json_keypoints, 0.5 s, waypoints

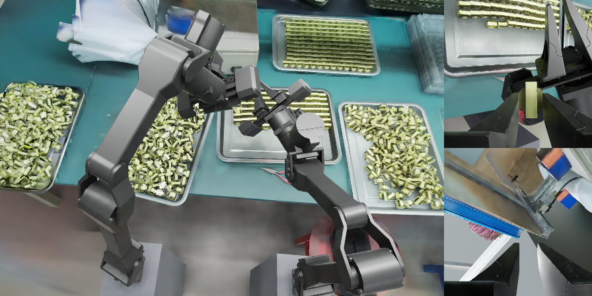R 425 -67 266, 85 53 8, -37 69 -63, 14. L 343 -7 299, 23 -52 -82, 3 -84 54, 14. Camera -36 -1 853, 44 2 -90, 8 -100 2
{"right": {"points": [323.5, -129.9, 256.8, 431.3, -78.2, 276.3, 418.8, -55.1, 255.2]}, "left": {"points": [314.9, 55.5, 398.0, 343.3, -21.1, 308.4, 342.2, 8.0, 289.9]}}

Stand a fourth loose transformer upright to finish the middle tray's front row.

{"right": {"points": [433.6, -208.9, 239.7, 545.3, -201.5, 193.2, 530.2, -177.8, 173.3]}, "left": {"points": [372.1, 31.5, 332.6, 387.1, -38.2, 235.0, 399.2, -15.4, 224.6]}}
